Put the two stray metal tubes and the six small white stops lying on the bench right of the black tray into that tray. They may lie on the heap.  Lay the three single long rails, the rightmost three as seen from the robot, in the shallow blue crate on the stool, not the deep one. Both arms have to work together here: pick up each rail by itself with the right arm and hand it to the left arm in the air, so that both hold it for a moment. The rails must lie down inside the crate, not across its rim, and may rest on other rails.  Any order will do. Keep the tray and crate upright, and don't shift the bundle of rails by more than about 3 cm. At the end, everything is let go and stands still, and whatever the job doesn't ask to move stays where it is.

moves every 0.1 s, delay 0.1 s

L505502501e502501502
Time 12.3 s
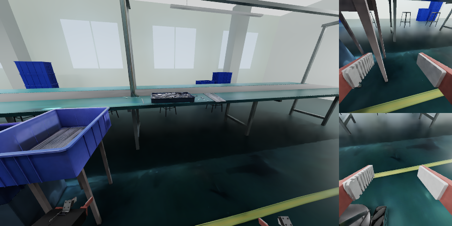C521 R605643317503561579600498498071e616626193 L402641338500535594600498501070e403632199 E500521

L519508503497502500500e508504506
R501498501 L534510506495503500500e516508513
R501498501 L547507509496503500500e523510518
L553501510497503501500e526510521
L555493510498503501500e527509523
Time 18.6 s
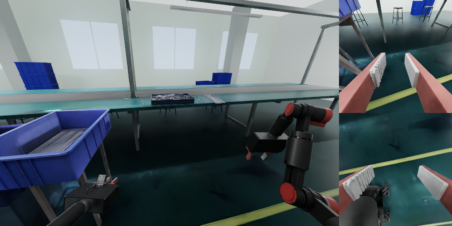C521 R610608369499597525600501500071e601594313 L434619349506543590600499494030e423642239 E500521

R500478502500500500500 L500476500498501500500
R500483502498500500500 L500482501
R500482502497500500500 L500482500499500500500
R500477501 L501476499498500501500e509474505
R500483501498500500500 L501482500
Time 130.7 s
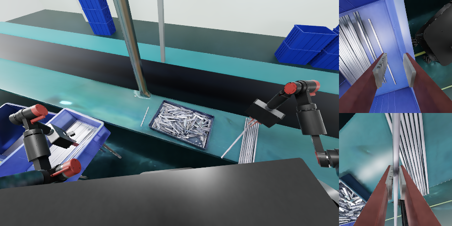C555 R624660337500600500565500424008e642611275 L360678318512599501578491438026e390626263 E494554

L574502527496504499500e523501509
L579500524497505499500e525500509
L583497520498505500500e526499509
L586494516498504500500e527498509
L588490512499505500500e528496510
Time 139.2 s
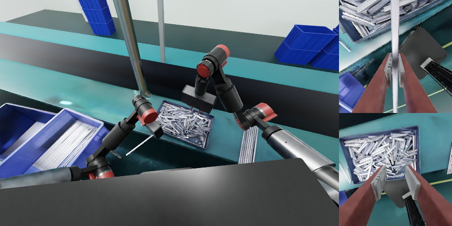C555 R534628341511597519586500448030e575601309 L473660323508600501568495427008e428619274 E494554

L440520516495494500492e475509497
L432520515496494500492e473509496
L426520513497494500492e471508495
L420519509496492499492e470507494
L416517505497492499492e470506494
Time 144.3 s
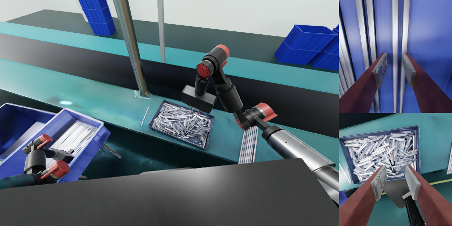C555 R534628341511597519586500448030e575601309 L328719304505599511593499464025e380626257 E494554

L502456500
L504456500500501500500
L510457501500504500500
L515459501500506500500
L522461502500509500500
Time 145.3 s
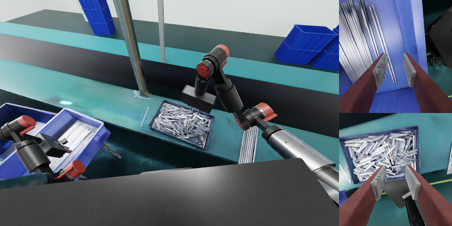C555 R534628341511597519586500448030e576602309 L347680306508599510581500441025e393629258 E494554

hold
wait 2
R502502502e502500500
R508509509498499501500e510503500
R517520518495497502500e520507500
R528530526494497502500e530509498
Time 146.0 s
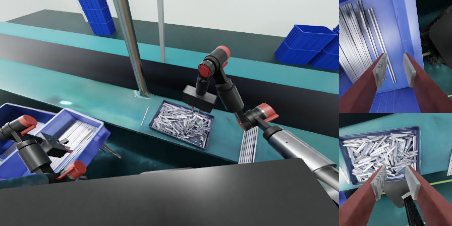C555 R537633344509598516587500451030e581603308 L347680305507599510581500441025e394629258 E494554

R540538532494497503500e539511496
R552545534495497504500e546513492
R564550534496498504500e552512488
R579553532497499504500e556510484
R591552528498500504500e557508480
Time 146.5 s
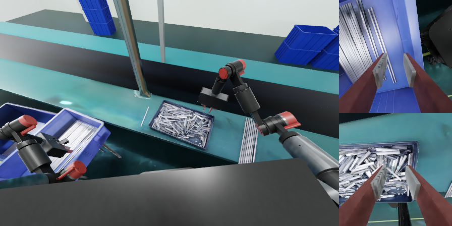C555 R567657362501600508590503457030e604608303 L347680305507599510581500441025e394629258 E494554

R601550523501501503500e557505476
R612546516503502501500e557502471
R617538507504503498500e552498470
R620529500506504496500e548495469
R615521492506504495500e543493469
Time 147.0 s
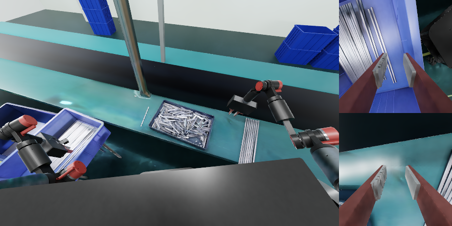C555 R627680369501599515589506455030e632609289 L347680305507599510581500441025e394629258 E494554

R606513488505504494500e536491473
R587507486504503494500e527491478
R566502487503502494500e520493482
R539500491502501496500e512496489
R515500496e505498495
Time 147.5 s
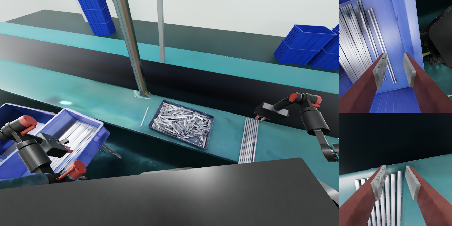C555 R668684362512597521587500451030e646606278 L347680306507599510581500441025e394629258 E494554

R502500499
hold
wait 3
R500501500
R500503501
R501503501
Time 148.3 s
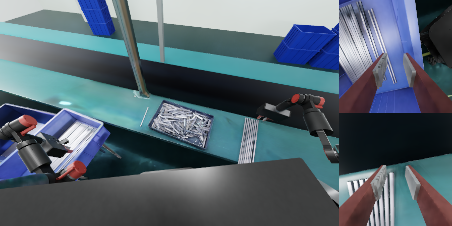C555 R668684363512597521587500451030e647606277 L347680305507599510581500441025e394629258 E494554

R500503501
R500503500
hold
hold
hold
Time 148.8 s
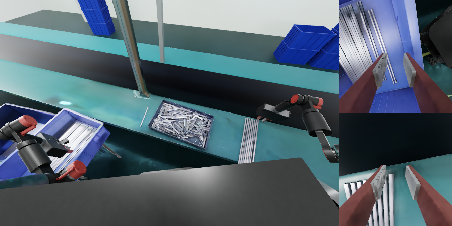C555 R668685363512597522587500451030e646606278 L347680305507599510581500441025e394629258 E494554

hold
R500501500
R500503501
R500504501
R500504500
R500503500
R500503500
R500503500
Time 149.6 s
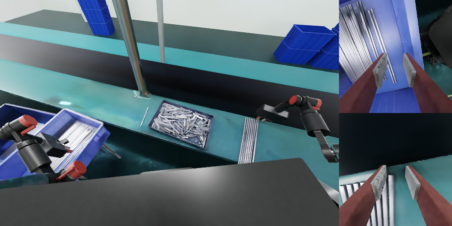C555 R668687363512597521587500451030e646606278 L347680305507599510581500441025e394629258 E494554

R500503500
R500500500
R500500500
hold
R500499500
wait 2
R503500497
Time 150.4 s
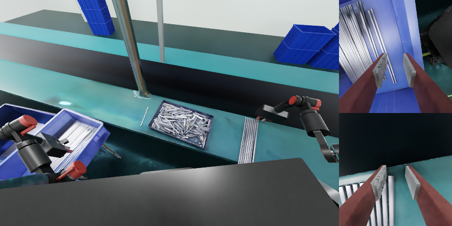C555 R668687363512597522587500452030e646606278 L347680305507599510581500441025e394629258 E494554

R506499495
R508500495
R509500495
R507499496
R505500496
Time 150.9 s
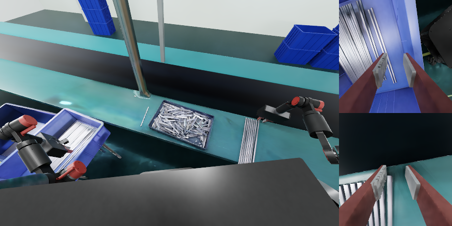C555 R670687362511597522588501452030e647606277 L346680305507599510581500441025e394629258 E494554

R501496498
R498492498
R495494494498501501500
R493498490497501502500
R493499488497501502500
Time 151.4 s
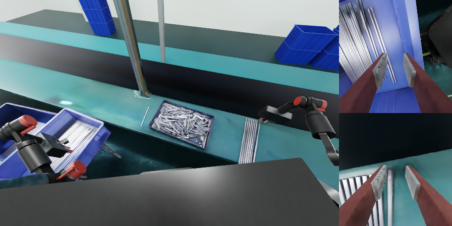C555 R670686358510598519587500451030e648606275 L347680305507599510581500441025e394629258 E494554

R493499488496501502500
R492499489496501502500
R492499489497501502500
R492500488497501502500
R492500489496501502500
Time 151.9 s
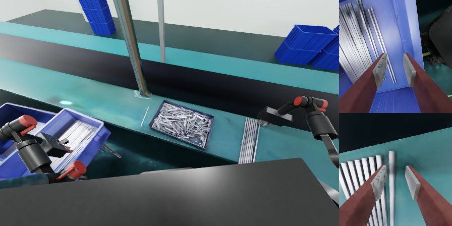C555 R665686352507599513586501450030e649606273 L347680305507599510581500441025e394629258 E494554

R493499490496501502500
R494499492
R495500492498500501500
R495501492498500502500
R495500494498501501500
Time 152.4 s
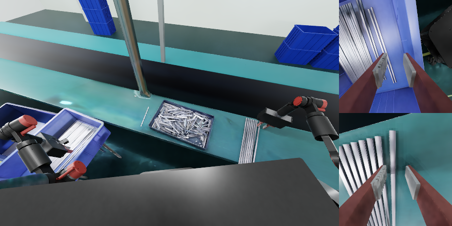C555 R662686347504600508586501449030e649606272 L347680305507599510581500441025e394629258 E494554

R496500494498501501500
R497500495
R497500495498500501500
R497500495
R497500496
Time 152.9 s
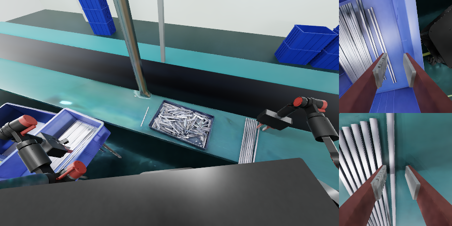C555 R660686344502600504585500448030e649606271 L347680306507599510581500441025e394629258 E494554

R497499497499501501500
R498500496
R499500498
R498500498
R498500497499500500500
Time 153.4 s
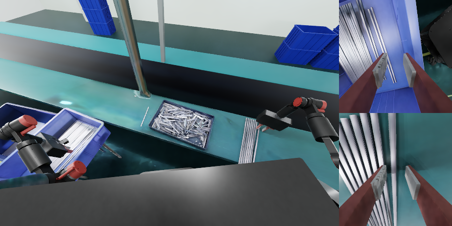C555 R659686343501600503585501447030e650606271 L347680305507599510581500441025e394629258 E494554

R498500497
R498500497499500501500
R498500498
R498500498499501500500
R498500497
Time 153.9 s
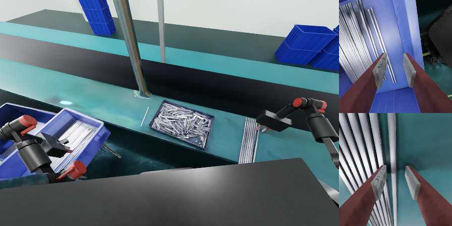C555 R658686341500600501585500447030e650607270 L347680305507599510581500441025e394629258 E494554

R498500497499500501500
R498500497
R499500498
hold
hold
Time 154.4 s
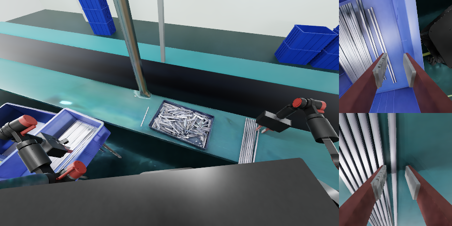C555 R657687340500600500585500447030e650607270 L347680305507599510581500441025e394629258 E494554

hold
hold
R500500500499500500488
R500500500499499500488
R499500500500499500495
R500501500
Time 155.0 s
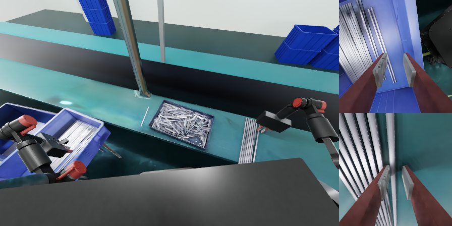C555 R657686340500600500585500447020e650607270 L347680305507599510581500441025e394629258 E494554

R500502501
R500503500
R500504500
R500500500
R500500500
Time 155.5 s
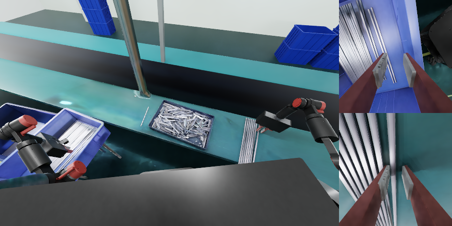C555 R657687340499600500585501447019e649607270 L347680306507599510581500441025e394629258 E494554

hold
hold
R502501499
R503502498
R502502499500500500481
R501501500500500500481
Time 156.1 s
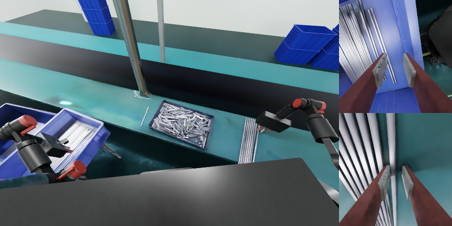C555 R658688340499600500585501447010e650607270 L346680305507599510581500441025e394629258 E494554

R501501499499500500490
R500500500500500500492
R500500500500500500492
R500500500500500500492
R489480500500504500492
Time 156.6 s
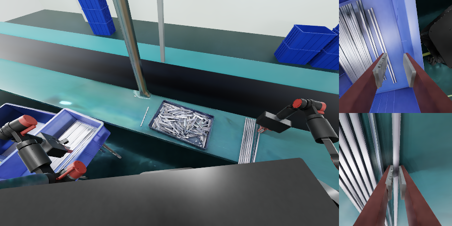C555 R658688340499600500585501447009e650606270 L347680305507599510581500441025e394629258 E494554

R479460499500509500492
R470456499500512500492
R466459498500514500492
R465461499500514500492
R464461499500514500492
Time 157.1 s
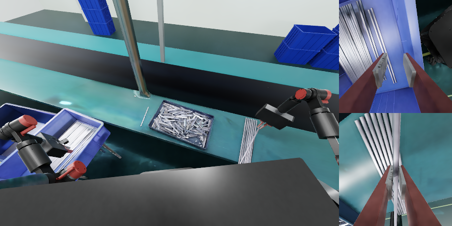C555 R642667338499600499569500428008e651605270 L347680306507599510581500441025e394629258 E494554

R479477500500507500493
R496495500
hold
hold
hold
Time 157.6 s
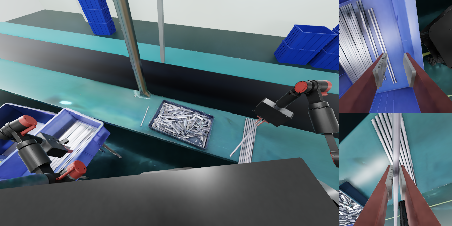C555 R636661339499600500565500424008e649605273 L347680306507599510581500441025e394629259 E494554

L502500502e500500501
L509501508499500499500e502500502
L520501514499501498500e504499503
L530501520499502498500e508500504
L540501526499503497500e510499506
L549500529498503497500e512499507
L558498530498503497500e514498508
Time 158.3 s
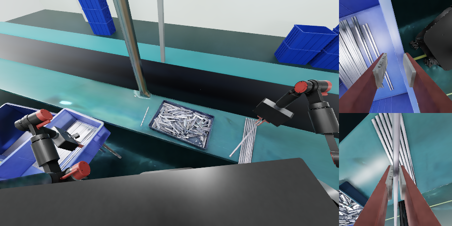C555 R637661339499600500565500424008e649605273 L364680317512599507579495439025e398629261 E494554

L566496529498504497500e516498509
L574495528497505497500e518497510
L579492525497505498500e519496511
L584489521498505498500e521495510
L586487515499505499500e522495510
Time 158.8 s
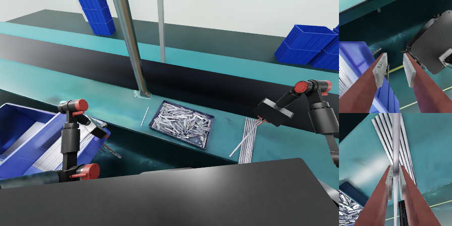C555 R637661339499600500565500424008e649605273 L405677331516599501574488434025e408627266 E494554

L586484508499505500500e523494509
L585482502499505500500e524492510
L583481497500505501500e524492509
L578479492501504502500e524491508
L573479487502504502500e523491507
